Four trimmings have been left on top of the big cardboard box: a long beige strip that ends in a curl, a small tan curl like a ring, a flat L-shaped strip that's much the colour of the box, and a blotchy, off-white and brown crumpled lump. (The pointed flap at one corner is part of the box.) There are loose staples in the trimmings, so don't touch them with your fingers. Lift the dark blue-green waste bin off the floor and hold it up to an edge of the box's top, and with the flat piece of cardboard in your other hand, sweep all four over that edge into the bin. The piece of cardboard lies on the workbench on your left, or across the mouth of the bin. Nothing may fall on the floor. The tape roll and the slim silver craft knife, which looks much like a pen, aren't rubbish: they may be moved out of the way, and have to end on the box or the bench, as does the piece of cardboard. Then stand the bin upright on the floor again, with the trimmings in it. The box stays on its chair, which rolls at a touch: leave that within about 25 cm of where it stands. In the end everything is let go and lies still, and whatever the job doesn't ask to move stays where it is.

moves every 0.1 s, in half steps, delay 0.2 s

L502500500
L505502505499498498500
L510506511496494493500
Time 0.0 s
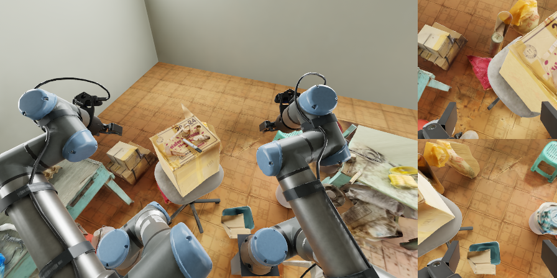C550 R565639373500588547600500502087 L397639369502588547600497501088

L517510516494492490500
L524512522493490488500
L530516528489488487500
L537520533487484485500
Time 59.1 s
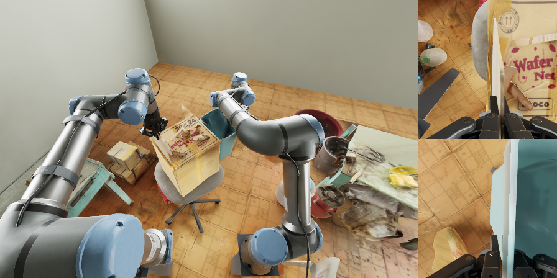C550 R529710456489599492422486439007 L439661383500600500578500563004

L519498517503500497497
L523500518503500497497
L526500522503500495497
L527500523503500495497
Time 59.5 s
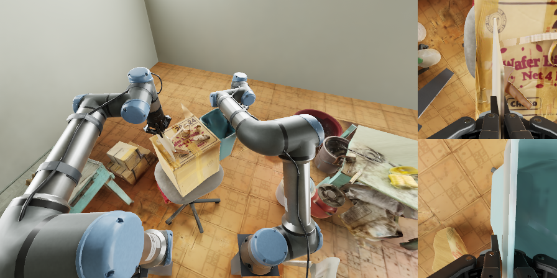C550 R529710456489599492422486439007 L442661386503600502578497563004

L522500520
L523500518503500497497
L524500520503500495497
L528500521505500495497
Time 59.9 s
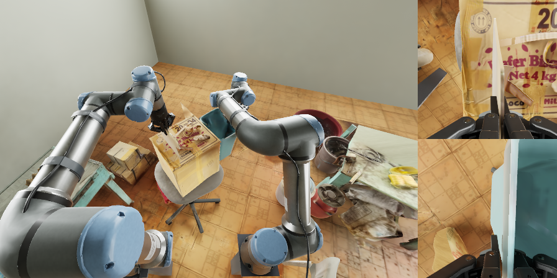C550 R529710456489599492422486439007 L447661390505600504578493563004

L527500523505500495497
L523500518
L522500520503500495497
L524500520
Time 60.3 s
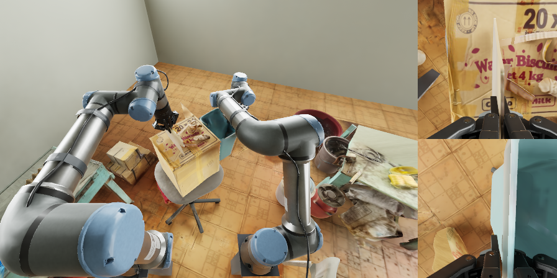C550 R529710456489599492422486439007 L451661393508599507578489562004

L526500522503500495497
L526500522503500495497
L523500518503500495497
L524500518503500495497
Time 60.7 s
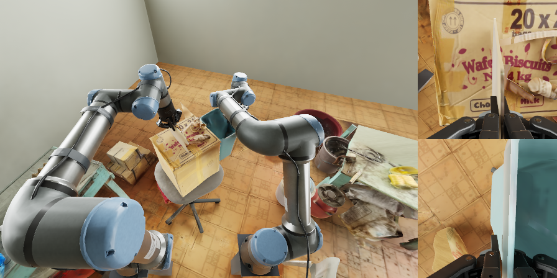C550 R529710456489599492422486439007 L455661397511599508577486562004

L524500520503500497497
L526500522505500495497
L526500522505500495497
L523500518505500495497
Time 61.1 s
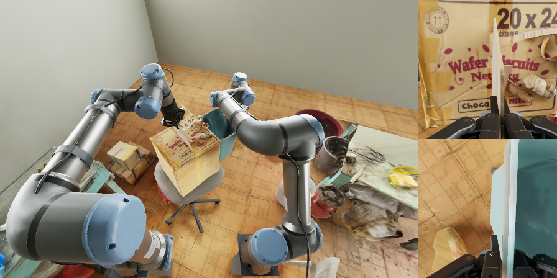C550 R529710456489599492422486439007 L460661400514598510577483562004

L523504518503500495497
L524502518506500493497
L528502521506500493497
L528502521506500493497
